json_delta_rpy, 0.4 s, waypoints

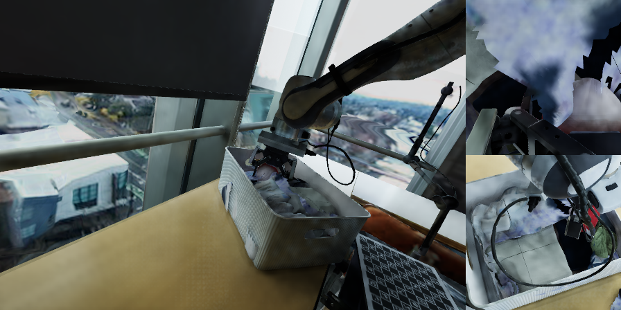R 658 -89 89, 0 1 -100, 93 37 0, 87. Camera 376 561 408, 53 -77 -35, -74 -62 25

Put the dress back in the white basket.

{"arm": {"position": {"x": -11.4, "y": -36.8, "z": 103.1}, "rotation": {"roll": -0.3, "pitch": 0.1, "yaw": 4.0}}}
